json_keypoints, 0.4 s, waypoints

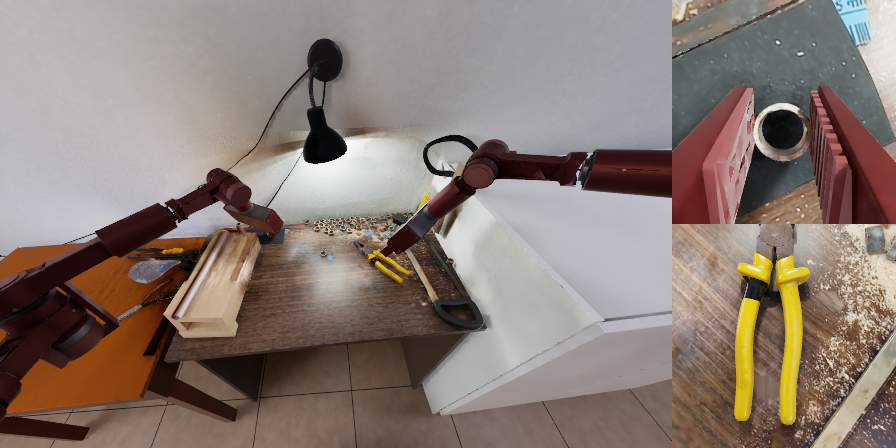R 693 -166 116, 28 30 -91, 72 -69 0, 92. L 827 238 33, 31 -15 -94, -42 -91 0, 19. Base. Camera 258 -2 605, 72 1 -69, -1 -100 -2
{"right": {"points": [659.0, -201.7, 225.1, 652.5, -127.3, 115.8, 733.6, -204.5, 115.7]}, "left": {"points": [789.0, 256.0, 145.7, 818.5, 220.6, 33.2, 834.7, 256.0, 33.1]}, "base": [0.0, 0.0, 0.000]}

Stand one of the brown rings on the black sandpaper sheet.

{"right": {"points": [659.0, -201.8, 225.1, 652.4, -127.4, 115.7, 733.5, -204.6, 115.6]}, "left": {"points": [789.6, 255.0, 134.8, 819.1, 219.5, 22.3, 835.5, 255.1, 22.2]}}
